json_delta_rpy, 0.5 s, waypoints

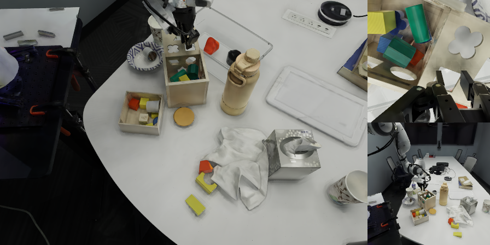R 577 131 154, 7 3 -100, -45 89 -1, 29. Camera 538 -476 745, 2 45 -89, 100 -5 0

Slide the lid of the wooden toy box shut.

{"arm": {"position": {"x": -29.8, "y": 42.6, "z": 12.5}, "rotation": {"roll": -0.1, "pitch": 2.0, "yaw": 27.6}, "grip": 0.13}}
